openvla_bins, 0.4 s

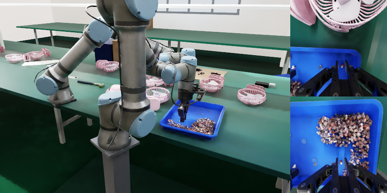R 197 115 1153, 0 92 40, -44 35 -83, 24. L 238 43 1324, 0 92 40, 38 -37 85, 25. Camera 591, 0 -92 -40

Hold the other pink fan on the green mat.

128 112 121 128 128 128 69 127 110 120 128 128 128 71
